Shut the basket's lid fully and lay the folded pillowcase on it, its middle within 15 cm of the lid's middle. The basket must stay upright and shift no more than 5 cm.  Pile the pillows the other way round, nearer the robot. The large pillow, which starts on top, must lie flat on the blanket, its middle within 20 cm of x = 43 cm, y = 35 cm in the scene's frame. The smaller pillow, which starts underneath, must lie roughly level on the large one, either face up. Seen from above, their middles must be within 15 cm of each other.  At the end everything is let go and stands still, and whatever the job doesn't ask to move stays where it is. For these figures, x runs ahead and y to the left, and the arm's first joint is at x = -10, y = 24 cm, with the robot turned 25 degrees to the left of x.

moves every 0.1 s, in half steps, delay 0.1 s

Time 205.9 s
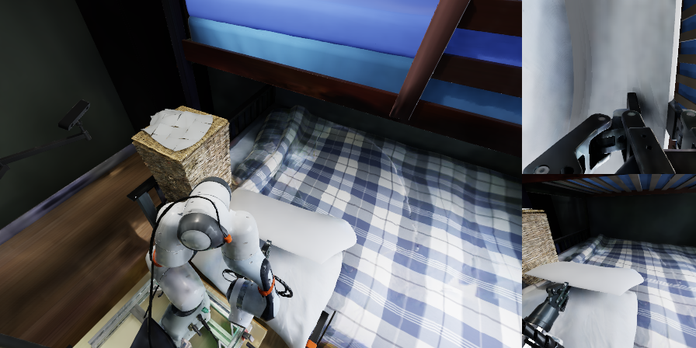C547 R511750385533502594502400502025e462633340

R526370478505490497490
R525362483507488494490
R523356483507488494490e320494341
R520352479507488494490e323510365
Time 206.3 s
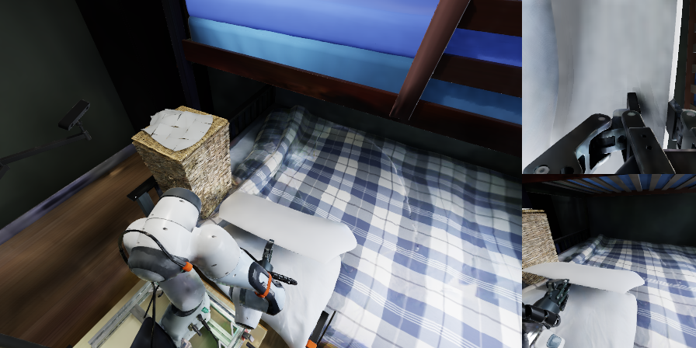C547 R513743382527511596505401510025e443627321

R514352477505492495490
R507354476502494498490
R501354475500496498490
R493356475498498498490
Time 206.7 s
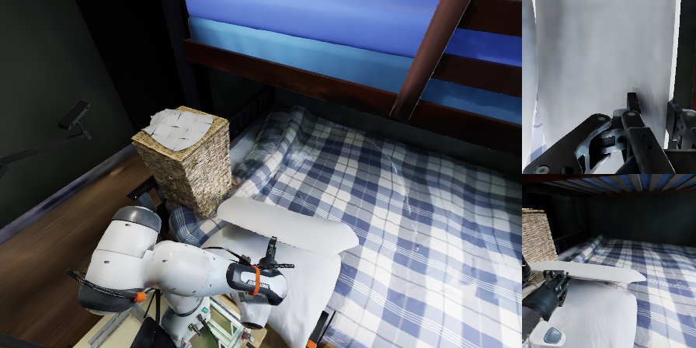C547 R515732378523518596506402517025e423628307

R485358475496498499490
R479362476496498499490
R480386484
R482412491508500498490
